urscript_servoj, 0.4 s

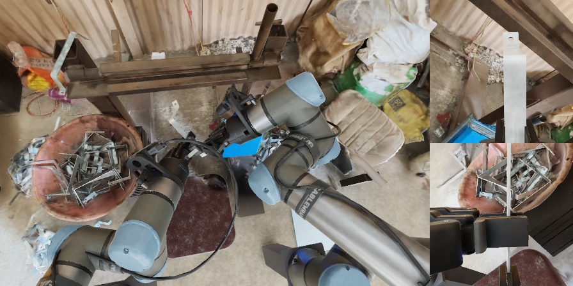R joints -56 -89 -116 -39 132 -11, 413 1 724, -8 75 -66, 78 -36 -50, 2. L joints -106 -77 -137 3 83 -45, 441 29 744, 80 -35 -49, 7 -75 66, 18. Camera 228 23 1286, 33 -11 -94, -16 -99 6
servoj([-0.9811, -1.5546, -2.0207, -0.6855, 2.3059, -0.1858]) # right
rq_move(248) # right
servoj([-1.8554, -1.3378, -2.3934, 0.0459, 1.4518, -0.7935]) # left
rq_move(203) # left

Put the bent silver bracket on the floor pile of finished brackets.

servoj([-0.9811, -1.5546, -2.0207, -0.6854, 2.3077, -0.1858]) # right
rq_move(255) # right
servoj([-1.8610, -1.3301, -2.3939, 0.0400, 1.4615, -0.7993]) # left
rq_move(138) # left
